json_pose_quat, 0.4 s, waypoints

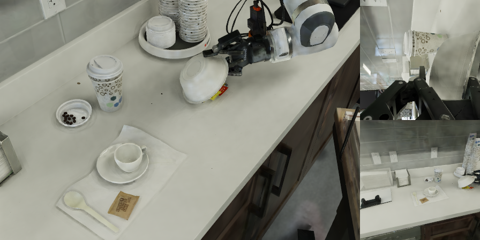R 479 -226 104, 93 34 -12, -11 -6 -99, 39. Camera 407 663 754, 12 -70 -70, -99 -16 0
{"arm": {"position": [0.479, -0.226, 0.104], "rotation": [0.539, -0.619, 0.422, -0.384], "gripper": 0.039}}

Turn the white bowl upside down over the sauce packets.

{"arm": {"position": [0.454, -0.225, 0.084], "rotation": [0.451, -0.692, 0.470, -0.310], "gripper": 0.084}}
